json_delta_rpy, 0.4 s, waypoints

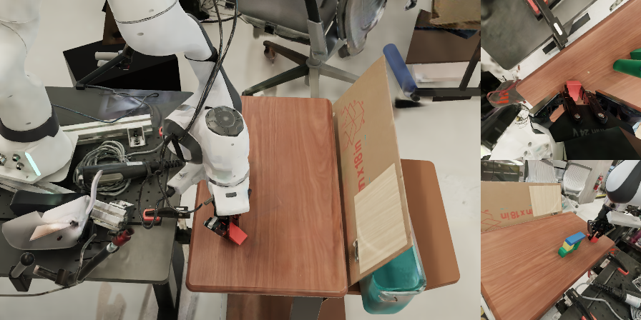R 466 -155 22, 1 -1 -100, 53 85 0, 31. Camera 546 -842 1080, -5 64 -76, 100 8 0

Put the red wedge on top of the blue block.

{"arm": {"position": {"x": 3.6, "y": 83.9, "z": 98.4}, "rotation": {"roll": 0.4, "pitch": 0.6, "yaw": -27.7}, "grip": 0.00}}
